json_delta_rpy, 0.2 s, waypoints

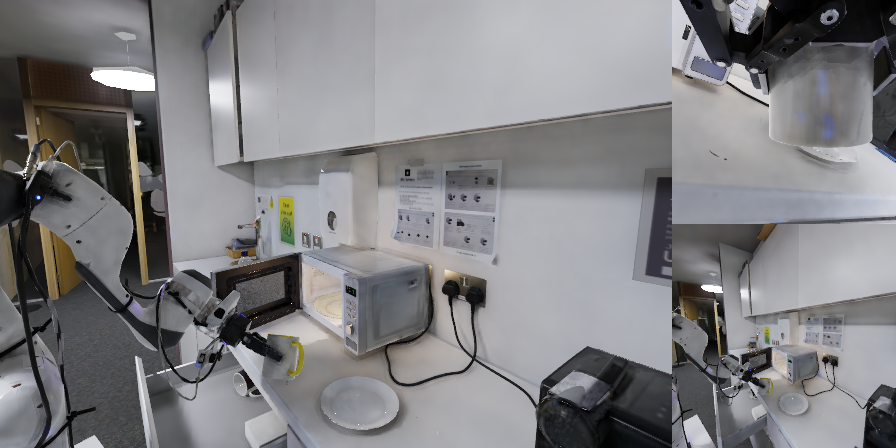R 452 -165 102, 46 -74 -49, -61 -67 43, 82. Camera -57 -754 548, 77 62 -14, 63 -78 -1

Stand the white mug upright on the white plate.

{"arm": {"position": {"x": 40.0, "y": -62.9, "z": 9.0}, "rotation": {"roll": 4.8, "pitch": -10.1, "yaw": -4.5}, "grip": 0.47}}
